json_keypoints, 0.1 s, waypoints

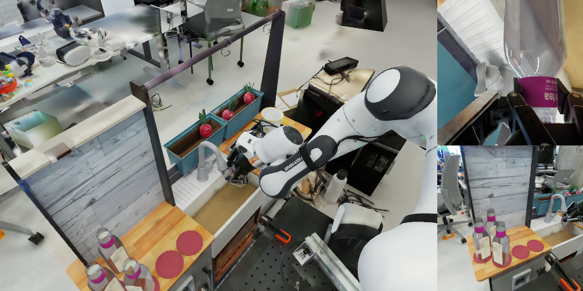R 594 -235 78, 56 19 -81, -75 52 -40, 40. Camera 153 295 919, 48 -52 -71, -74 -68 0
{"arm": {"points": [526.8, -257.6, 174.9, 616.6, -250.8, 90.2, 571.9, -219.6, 66.2]}}

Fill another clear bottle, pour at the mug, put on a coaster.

{"arm": {"points": [529.5, -254.6, 165.6, 603.5, -237.5, 72.1, 588.1, -226.3, 64.2]}}
